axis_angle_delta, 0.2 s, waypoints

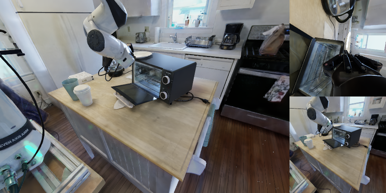R 613 -104 229, 89 22 -41, 40 10 91, 3. Camera 12 -556 420, 71 45 -54, 51 -86 -5

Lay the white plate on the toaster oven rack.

position: -1.8 -0.3 1.8; rotation: 0.34 -0.94 -0.02 2.4; gripper: 0.0
